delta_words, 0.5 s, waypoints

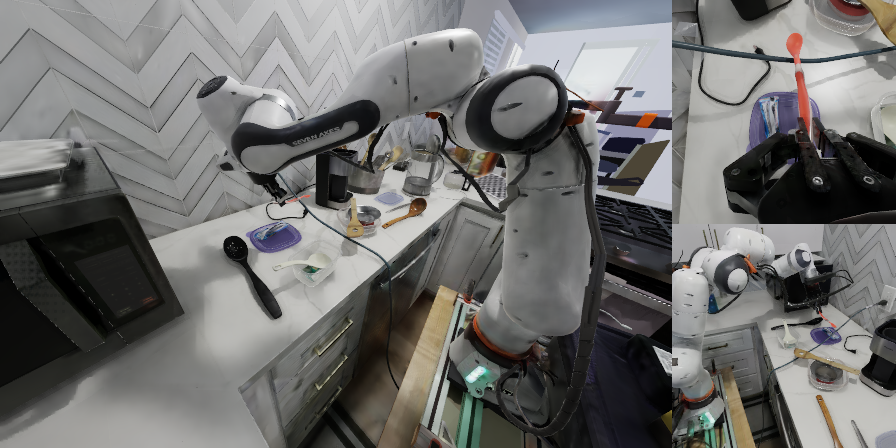R -160 306 612, 20 88 43, 71 18 -68, 13. Camera 480, 3 53 85, 100 -6 0

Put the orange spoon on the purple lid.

R left 51 down 92 near 40 tipaway 2 ccw 1 tipright 2 close 13
